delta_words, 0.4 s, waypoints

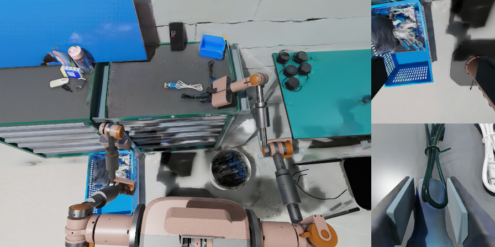R 89 960 534, -71 70 8, 10 -1 99, 27. L -368 1163 316, 0 100 -6, 100 -1 -4, 78. Camera 1863, 0 93 38, 100 0 0

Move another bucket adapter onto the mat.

R right 0 open 15 L right 0
